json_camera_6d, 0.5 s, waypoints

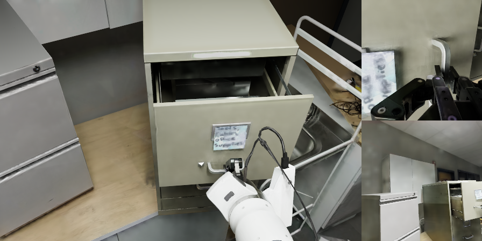R 119 127 813, -8 -27 96, 3 96 27, 12. Camera 1200, 1 -71 -71
{"arm": {"position": [0.119, 0.127, 0.813], "rotation": [0.996, -0.050, 0.071, 0.029, 0.963, 0.268], "gripper": 0.012}}

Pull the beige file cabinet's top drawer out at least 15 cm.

{"arm": {"position": [0.121, 0.152, 0.791], "rotation": [0.996, -0.057, 0.065, 0.038, 0.965, 0.260], "gripper": 0.000}}
